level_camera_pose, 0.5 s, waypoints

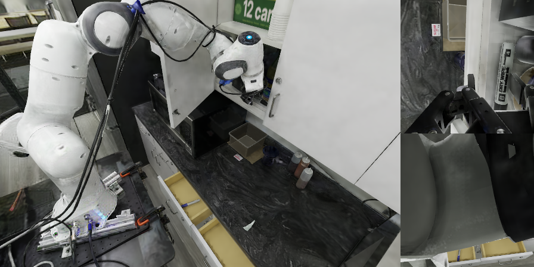R 244 501 795, 27 89 37, 70 -44 57, 48. Camera 1036, -1 67 74, 100 1 0
R561625449527589537570456557048

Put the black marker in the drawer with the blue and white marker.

R562629451526589537570457556047
